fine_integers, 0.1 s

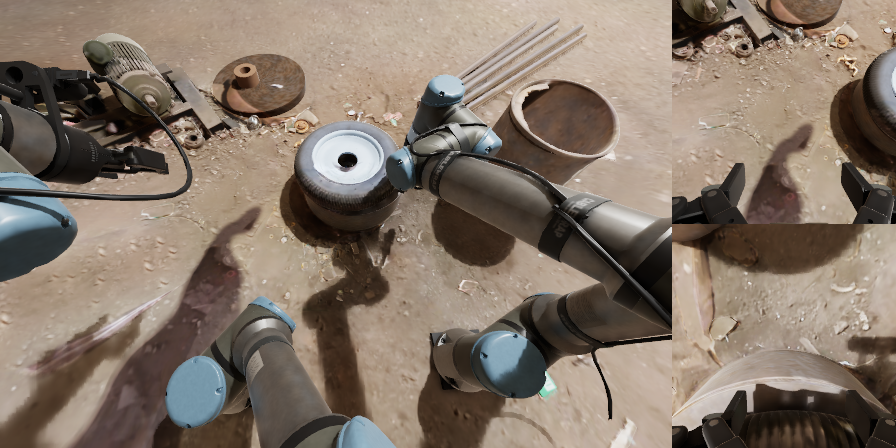R 506 -216 137, -1 1 -100, -91 42 1, 88. L 371 365 416, 48 0 -88, 2 -100 1, 88. Camera 63 28 772, 44 -2 -90, -7 -100 -1
50583,-21562,13694,16872,-26486,-144,8760,37074,36481,41571,30394,375,7828,8759

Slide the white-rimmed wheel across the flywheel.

50839,-21174,13686,16872,-26494,-164,8760,37074,36480,41575,30394,375,7828,8760
